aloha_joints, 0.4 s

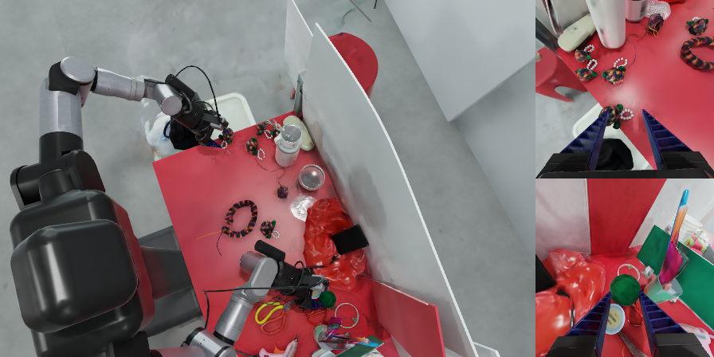R joints -35 -22 40 -81 25 87 -17, 492 -304 104, 61 -62 -50, -54 -78 30, 48. L joints -15 80 -45 -92 116 22 149, 369 348 74, 46 -42 -78, -67 -74 0, 63. Camera 366 -113 1284, 8 21 -97, 93 -36 0
[-0.266, 1.398, -0.779, -1.599, 2.022, 0.390, 2.600, 0.61, -0.610, -0.382, 0.690, -1.409, 0.441, 1.513, -0.300, 0.47]

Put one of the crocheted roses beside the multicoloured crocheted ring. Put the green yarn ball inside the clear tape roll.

[-0.135, 1.313, -0.530, -1.486, 1.989, 0.561, 2.693, 0.62, -0.610, -0.382, 0.690, -1.409, 0.441, 1.513, -0.300, 0.40]
